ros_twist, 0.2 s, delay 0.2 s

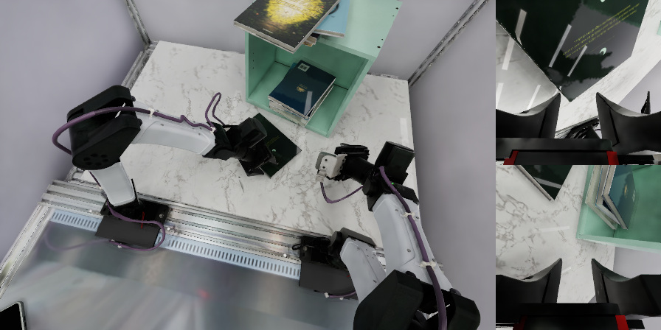R 282 -269 107, 64 54 -54, 65 -1 76, 45. L 227 -67 34, 35 -45 -82, 51 -65 57, 54. Camera -93 -68 717, 41 9 -91, 21 -98 0

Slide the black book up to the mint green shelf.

right_twist: {linear: {x: 0.000, y: 0.000, z: 0.000}, angular: {x: 0.00, y: 0.00, z: 0.00}}
right_gripper: {position: 0.044}
left_twist: {linear: {x: 0.069, y: -0.051, z: 0.001}, angular: {x: 0.01, y: 0.02, z: 0.14}}
left_gripper: {position: 0.055}
